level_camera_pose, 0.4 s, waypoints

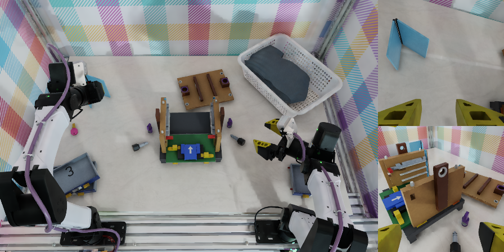R 217 777 420, -79 21 57, 59 0 81, 68. L -322 744 565, 8 70 71, 97 -22 11, 30. Camera 967, -1 87 50, 100 1 0
R554694355421521557559500581068 L420686391508570571597478511030

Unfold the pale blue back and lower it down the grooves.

R554694355421522558559501581070 L399694410490539592599498512030
